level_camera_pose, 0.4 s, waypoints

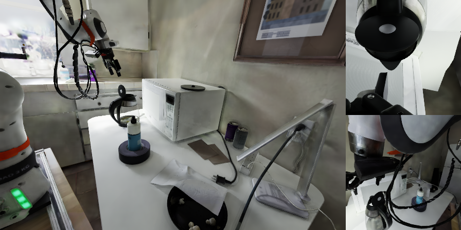R -370 115 944, 21 94 26, -77 0 64, 88. Camera 460, 2 37 93, 100 -6 0
R407529486521594526423500564088

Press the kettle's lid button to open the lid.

R408528485521594526423500564088
